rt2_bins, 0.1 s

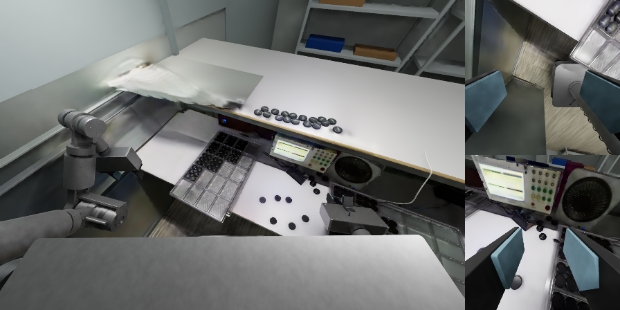R 310 -399 177, 83 -20 -51, -18 -98 10, 44. L 402 408 203, -1 -1 -100, 1 -100 1, 82. Base. Camera 74 -1 753, 62 -1 -79, -1 -100 0

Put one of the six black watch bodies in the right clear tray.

0 125 132 124 147 139 100 124 128 128 128 128 128 128 0 128 128 128
